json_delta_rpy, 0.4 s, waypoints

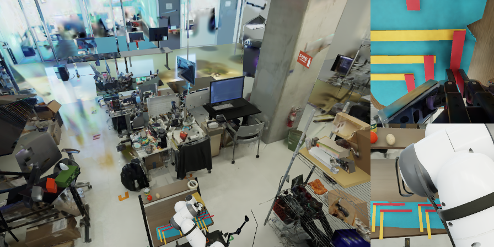R 584 -169 23, -1 -33 -94, 100 0 -1, 11. Camera -528 370 2040, 77 -27 -57, -33 -95 0

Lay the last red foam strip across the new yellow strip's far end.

{"arm": {"position": {"x": 0.6, "y": -0.7, "z": 0.4}, "rotation": {"roll": -0.5, "pitch": 0.0, "yaw": 0.0}, "grip": 0.25}}
